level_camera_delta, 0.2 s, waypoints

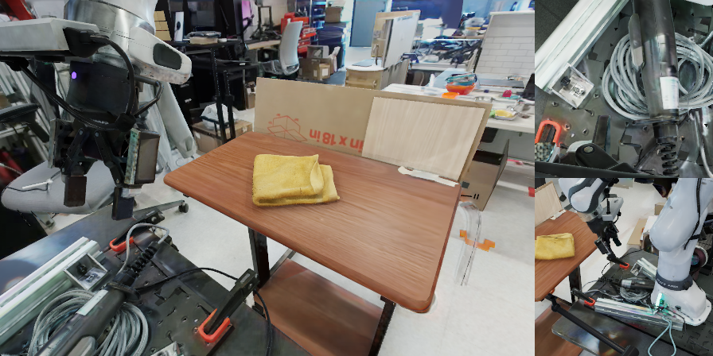R -215 185 242, -20 86 -48, -93 -1 36, 78. Camera 332, -4 54 84, 100 7 0

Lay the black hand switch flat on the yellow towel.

R495499498501502498499
